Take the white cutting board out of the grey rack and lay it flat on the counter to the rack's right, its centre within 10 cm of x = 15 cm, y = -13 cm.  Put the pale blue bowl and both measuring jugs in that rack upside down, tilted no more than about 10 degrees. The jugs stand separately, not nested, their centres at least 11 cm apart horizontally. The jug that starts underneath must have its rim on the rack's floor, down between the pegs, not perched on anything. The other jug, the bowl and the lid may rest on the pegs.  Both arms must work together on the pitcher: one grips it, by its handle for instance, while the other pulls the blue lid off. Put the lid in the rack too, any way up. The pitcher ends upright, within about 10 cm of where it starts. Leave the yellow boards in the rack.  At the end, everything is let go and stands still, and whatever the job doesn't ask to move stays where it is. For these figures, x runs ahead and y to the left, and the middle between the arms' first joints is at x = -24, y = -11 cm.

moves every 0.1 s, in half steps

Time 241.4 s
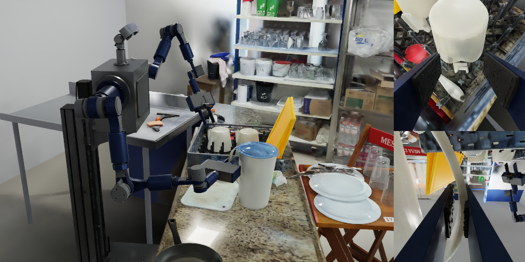C520 R542685672547500588412502547008e434685605 L519694818536577447417501444050e470567853

R501506499
R501504499
R503504500
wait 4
L506498503500498500500e503496494
L523492505500492503500e510494487
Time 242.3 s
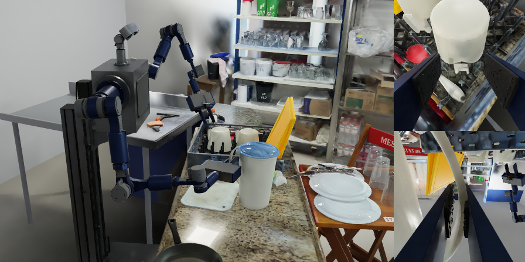C520 R542685672547500588412502547008e434685605 L521693818537576447418500443050e470566852

L544486506499486504500e519492477
L565480504496480501500e529492467
L583476497493476502500e539492457
L599472481489474503500e547494445
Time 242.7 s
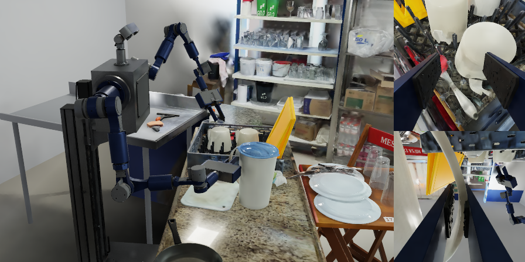C520 R542685672547500588412502547008e434685605 L534689818543575450427497432050e475564846

L609466455485476505500e553500437
L616466426479476505500e558506428
L615468389470478505500e562516418
L606472352462482508500e563528414
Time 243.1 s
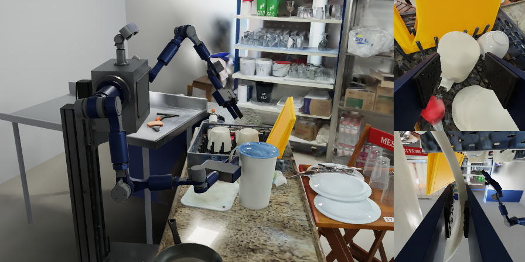C520 R542685672547500588412502547008e434685605 L560681802551568447442482421050e488566830

L594474316455486512500e561538411
L569480284449490518500e556546404
L542484266444492524500e550556404
L511486258440494528500e542564407
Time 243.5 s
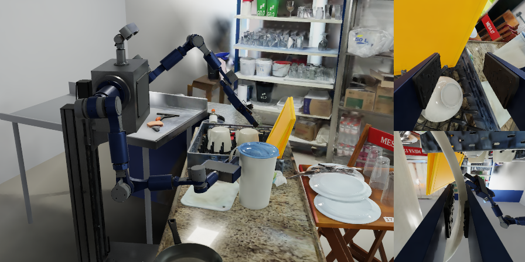C520 R542685672547500588412502547008e434685605 L576674750548547426456440434050e501577808

L485486258438498535500e534570410
L466480270437500539500e525570419
L451478292441500541500e517570425
L448474323446500542500e509562433
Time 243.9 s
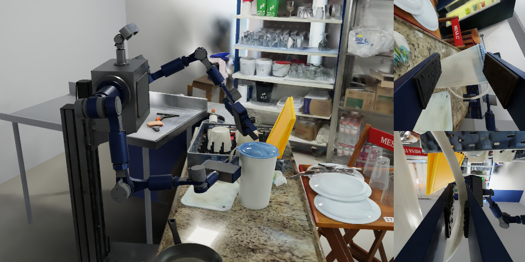C520 R542685672547500588412502547008e434685605 L569669703539521410480407470050e506591791

L448474353451502539500e503558442
L452474385461502532500e501546453
L462480422472502523500e498532468
L479490458485502513500e498518482
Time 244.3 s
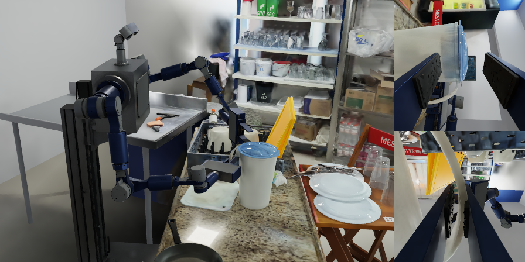C520 R542685672547500588412502547008e434685605 L560664681534504406501400496050e506600782

L493498485494500506500e500506494
hold
hold
hold
hold
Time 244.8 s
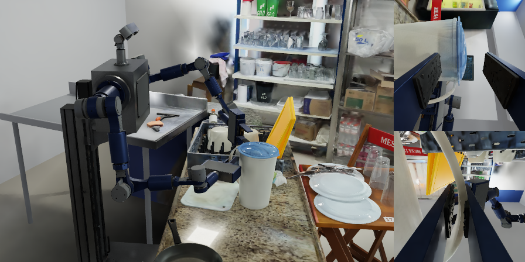C520 R542685672547500588412502547008e434685605 L559664680534503406502400497050e506601781

L497502489500500500480
L494504477497500500480
L492506473497500500493
L492508473
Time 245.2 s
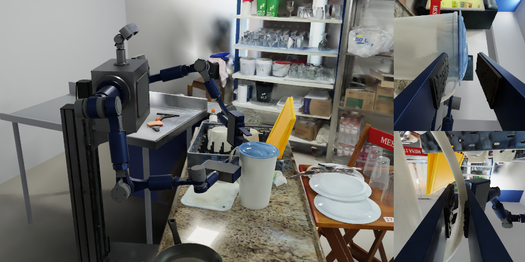C520 R542685672547500588412502547008e434685605 L558664675535502406502400499033e506603779

L492506476497500500500
L497504489
hold
hold
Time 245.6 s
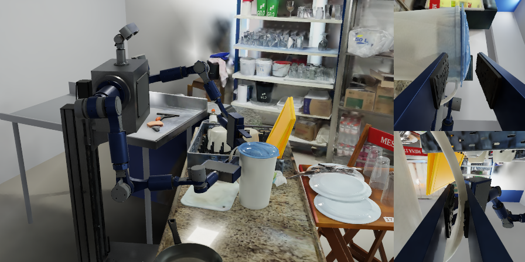C520 R542685672547500588412502547008e434685605 L558665673535501406502400500032e505605777

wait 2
L503500489
L507500479
L505500480500500500494
L505500483500500500494
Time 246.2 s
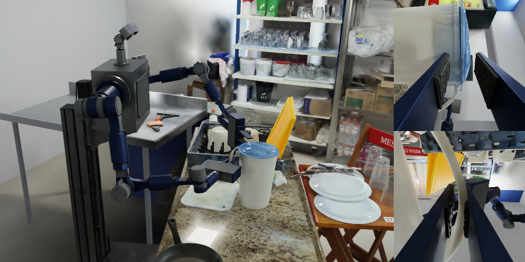C520 R542685672547500588412502547008e434685605 L559665670535501406502400500029e505606775

L503500491500500500472
L501502499500500500473
L500502500501500501495
hold
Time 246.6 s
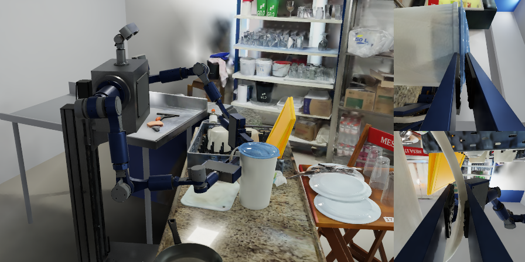C520 R543685672547500588412502547008e434685605 L559665669535501406502400500005e505606775

hold
hold
L500488500
L500478500
L500486500
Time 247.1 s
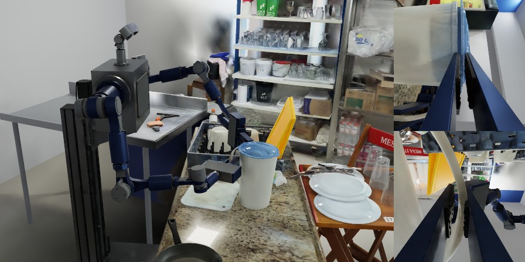C520 R543685672547500588412502547008e434685605 L559664669535502406503400499005e505605775

L501486501
L500480500
L499478499
L500478500
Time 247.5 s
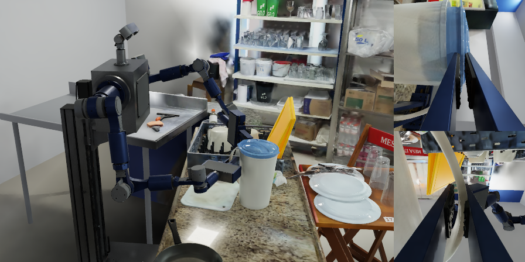C520 R542685672547500588412502547008e434685605 L559661668535502406504400499005e505602775

L501482501
L500484500
L500486500
L500488500
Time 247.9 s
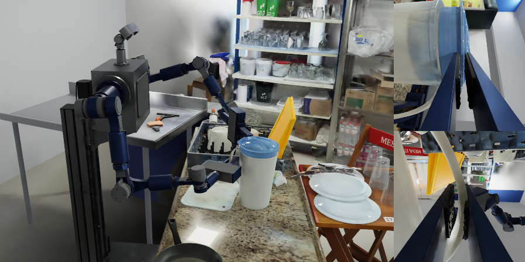C520 R542685672547500588412502547008e434685605 L559658668535502406504400499005e504599776

L500490500
L500490500
L500490500
L501492501
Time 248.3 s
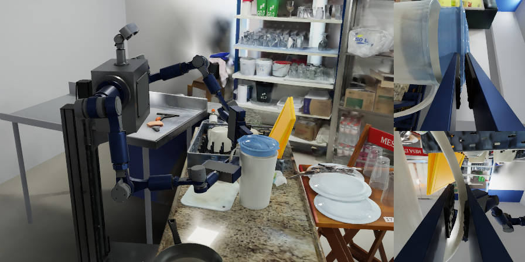C520 R542685672547500588412502547008e434685605 L559656668535502406504400499005e504597776

L501492501
L500492500
L500494500
L500494500
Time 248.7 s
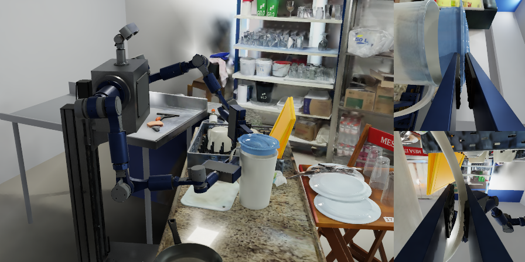C520 R542685672547500588412502547009e434685605 L559655669535502406504400499005e504596776

L500494500
L500494500
L500494500
L500494500
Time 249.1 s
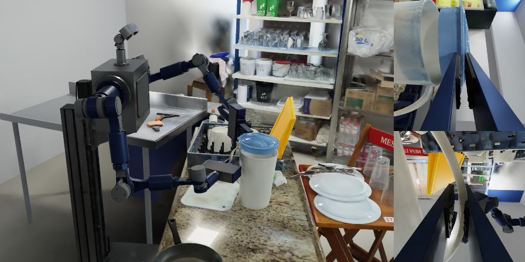C520 R542685672547500588412502547009e434685605 L559654668535502406504400499005e504595776

L500494500
L501494501
L500494500
L500494500
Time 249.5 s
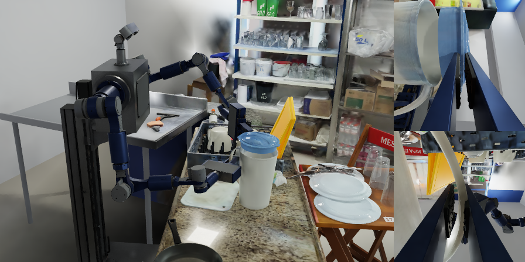C520 R542685672547500588412502547009e434685605 L559653668535502406504400499005e504595776

L500496500
hold
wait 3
L494500500497500500497e501506501
L472500501489502503497e504514507
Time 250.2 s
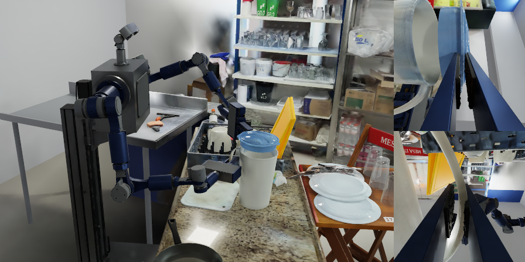C520 R542685672547500588412502547009e434685605 L557651668534500406503400501005e504595777

L448498505480502506497e507526515
L432494513475498509497e510534524
L427484524468492511497e510544529
L431476540463484512497e511552532
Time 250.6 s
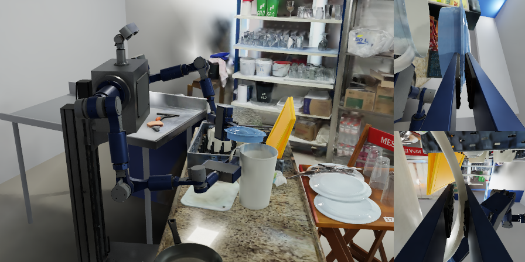C520 R542685672547500588412502547009e434685605 L544649671536485408508402519005e506601781

L440474559465476513497e508558535
L456472577468468513497e505560538
L474476594472460515497e501562540
L484488604482456516497e499560538
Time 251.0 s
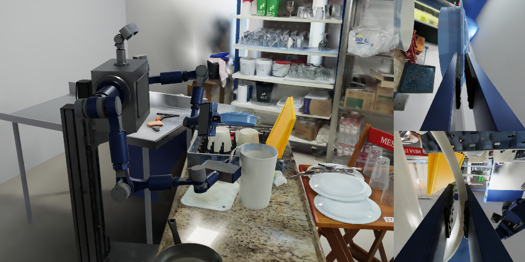C520 R542685672547500588412502547009e434685605 L534642690562468428507411546005e507615790

L491498608492456517497e495554537
L495506603498458517497e494548533
L495512589500464514497e492542526
L496514568502474513497e493532519
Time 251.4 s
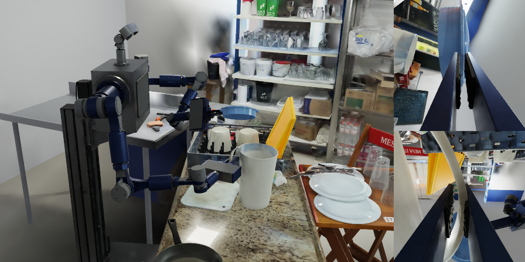C520 R542685672547500588412502547009e434685605 L533643710583475450503413549005e506624796

L498508540503486508497e496516513
L499502513e499504507
hold
hold
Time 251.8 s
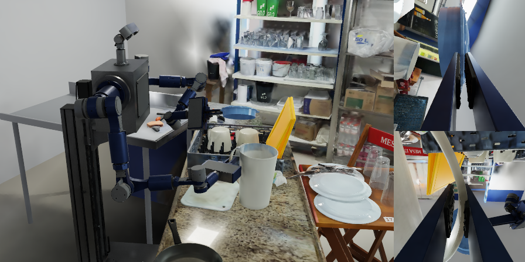C520 R542685672547500588412502547009e434685605 L532643713585477453503412548005e505627798

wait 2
L497514514503496500497e497512509
L491550547511488503497e488544524
L479594585524478507497e473580546
L460624617534472508497e453606563
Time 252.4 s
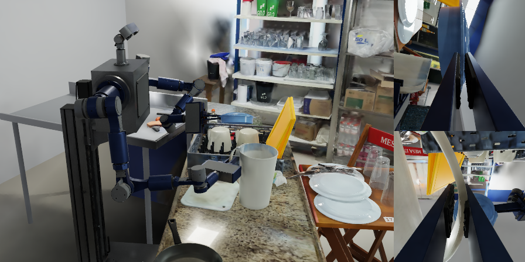C520 R542685672547500588412502547009e434685605 L529657727591484461500407536005e501638804

L439638636541470512497e434614572
L421634640546472516497e421606574
L412612629543476516497e416588567
L420588606536480515497e425568552
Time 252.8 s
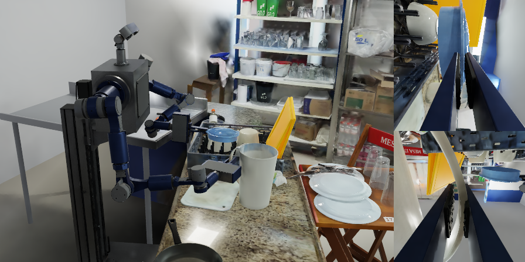C520 R542685672547500588412502547009e434685605 L513683755597504478505400505005e486659818

L447550563521488509497e453538532
L478518523507496504497e482514513
L496504504
hold
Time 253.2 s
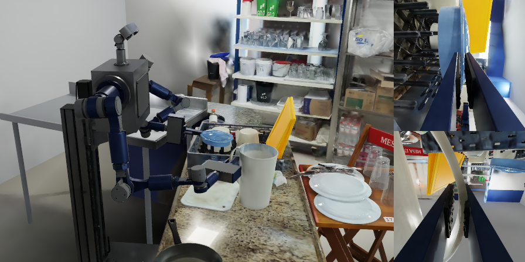C520 R542685672547500588412502547009e434685605 L508688760598509482509400498005e481664822

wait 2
L500512500
L500524500
L500528500
L500528500
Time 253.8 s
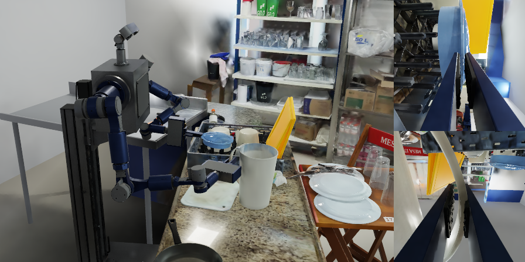C520 R542685672547500588412502547009e434685605 L508692761598508482508400499005e480664822

L500526500
L497528500
L499524499
R500500500500498500528 L500512500501500501514e503500494
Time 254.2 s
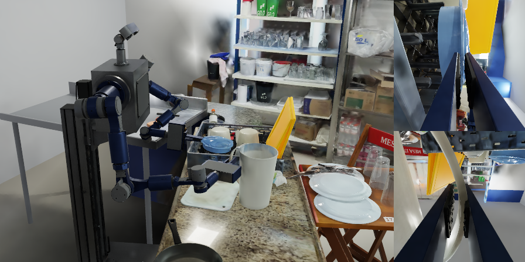C520 R542686672547500588412500547016e434685605 L508697761598508482508400498009e478666822

R500500500500498500528 L500502500501500501511
R500498500499500496513
hold
hold
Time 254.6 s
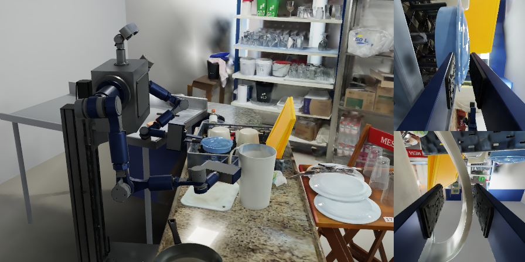C520 R542686672547500588412499547036e434685605 L508698761598509482509400498016e478666821

hold
R494500489 L493500502
R488500478 L486498503
R487500476 L483498503
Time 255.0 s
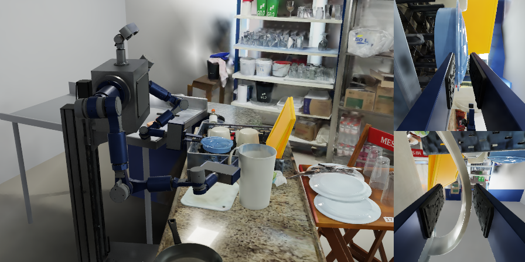C520 R541686669547500588412500547036e433685603 L507697761598508483508400498016e478666821

R487500476 L482498502
R487500476 L482498502
R487502476 L483498503
R488502478 L483498503
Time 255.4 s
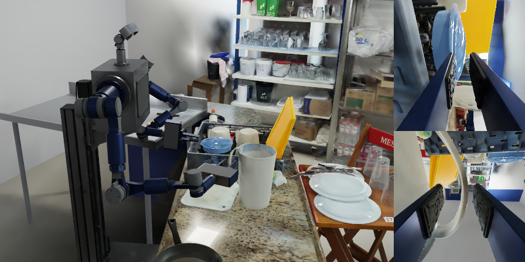C520 R538686664547500588412501547036e431686601 L503696762598508483508400498016e477668820

R490500479 L486498503
R488498486500500500509 L490492502500500500525
R487494493500500500509 L492486500500500500525
R489494495 L492486500500500500506
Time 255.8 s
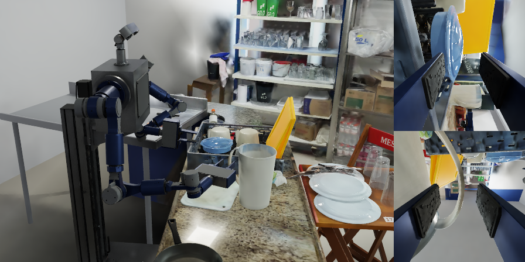C520 R536686662547500588412501547044e428686599 L501695762598508483508400498041e476668820

R490496496 L493486502
R490496496 L493488502
R490496496 L494490500
R493496496 L494490500
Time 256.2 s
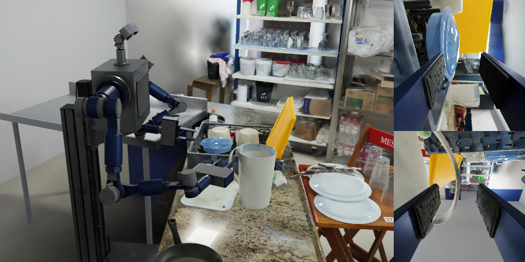C520 R534685661547500588412501547044e426686598 L499692763598508483508400498041e476669819

R494496497 L496492501
R494496497 L496492501
R494498497 L494492500
R494498497 L496494499
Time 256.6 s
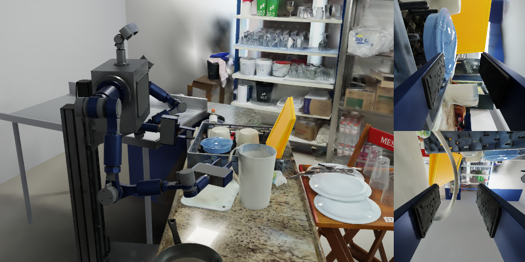C520 R533684660547500588412501547044e425687597 L498690763598508483508400498041e476669819

R494498497 L497496500
R496498499 L497496500
R496498499 L497494500
R496498499 L497496500
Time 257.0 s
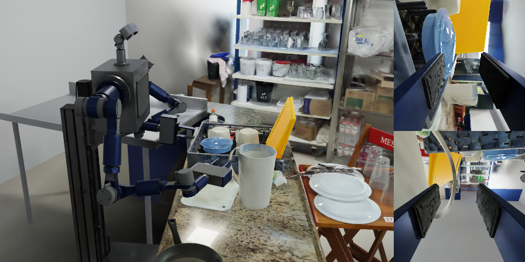C520 R532683660547500588412501547044e424687597 L498689763598508483508400498041e476669819

R496498499 L499496501
R496498499 L497496500
L497496500
R497498497 L499496501
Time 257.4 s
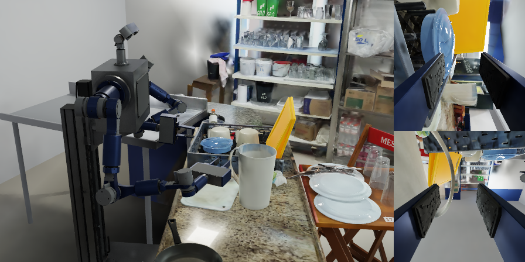C520 R531683660547500588412501547044e423687597 L497688763598508483508400498041e476669818

R497498497 L497496500
R496498499 L497496500
R496498499 L497496500
L497496500
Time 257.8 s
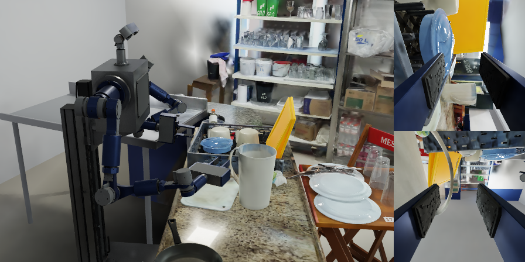C520 R530683659547500588412501547044e423687597 L497687763598508483508400498041e476669818

R497498500
hold
hold
hold
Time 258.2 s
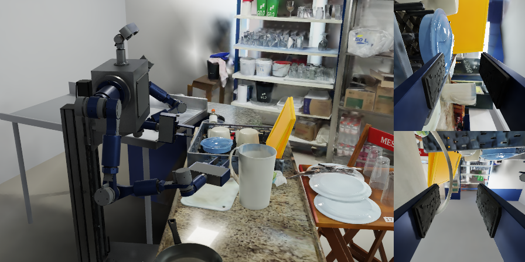C520 R530682659547500588412501547044e422687597 L497687763598508483508400498041e476669818

hold
hold
hold
hold
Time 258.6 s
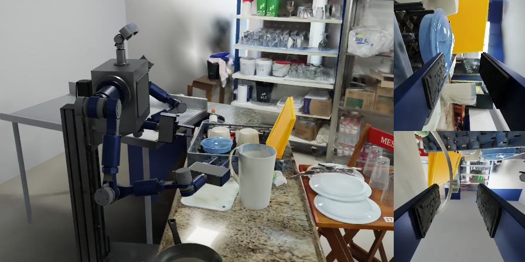C520 R530682659547500588412501547044e422687596 L497687763598508483508400498041e476669818

hold
hold
hold
hold
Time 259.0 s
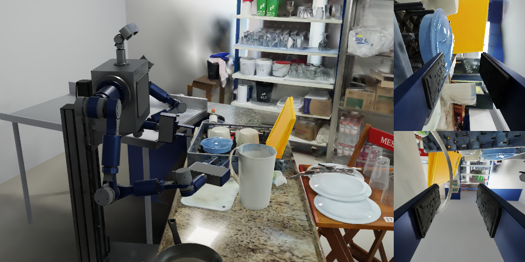C520 R530682659547500588412501547044e422687596 L497687763598508483508400498041e476669818

hold
hold
hold
hold
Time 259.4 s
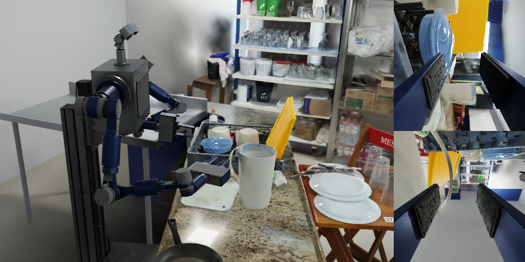C520 R530682659547500588412501547044e422687596 L497687763598508483508400498041e476669818

done
